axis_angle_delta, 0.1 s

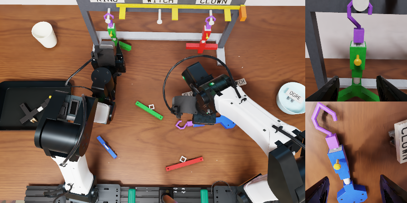R 266 -114 78, 10 -4 -99, 99 -5 10, 56. L 477 186 152, 100 -2 -3, -2 -100 3, 44. Camera 10 43 892, 34 1 -94, 1 -100 0

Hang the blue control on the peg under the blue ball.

right position: -0.5 0.6 0.0; rotation: -0.57 0.27 0.77 7.1; gripper: 5.7
left position: 0.0 0.0 0.0; rotation: 0.95 -0.31 0.03 0.1; gripper: 4.4
